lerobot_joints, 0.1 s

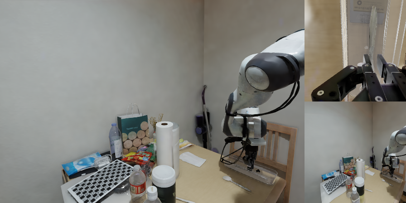R joints -2 51 -35 -109 44 148 116, 471 -393 38, -2 -9 -100, 1 -100 9, 18. Camera 175 471 539, 80 -58 -15, -59 -80 -4
{"j1.pos": -2.0, "j2.pos": 50.6, "j3.pos": -35.2, "j4.pos": -109.4, "j5.pos": 43.8, "j6.pos": 148.2, "j7.pos": 115.6, "grip.pos": 20}

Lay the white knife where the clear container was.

{"j1.pos": -4.5, "j2.pos": 51.4, "j3.pos": -32.9, "j4.pos": -108.1, "j5.pos": 45.8, "j6.pos": 149.4, "j7.pos": 113.4, "grip.pos": 21}
